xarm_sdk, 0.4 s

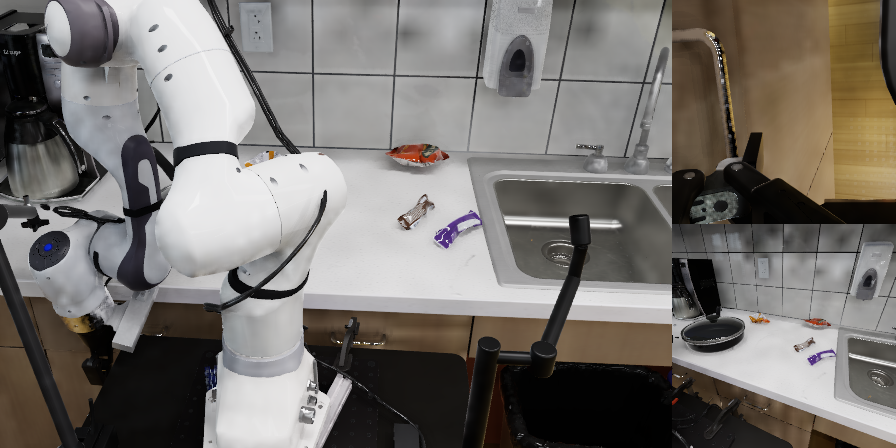R 220 325 41, 29 -8 -95, -95 7 -29, 87. Camera -715 -143 950, 85 5 -52, 7 -100 1
arm.set_servo_cartesian([219.9, 324.8, 40.6, -162.9, -3.4, -95.1])
arm.set_gripper_position(847)

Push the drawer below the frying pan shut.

arm.set_servo_cartesian([246.3, 323.4, 35.9, -160.8, -3.3, -94.8])
arm.set_gripper_position(850)
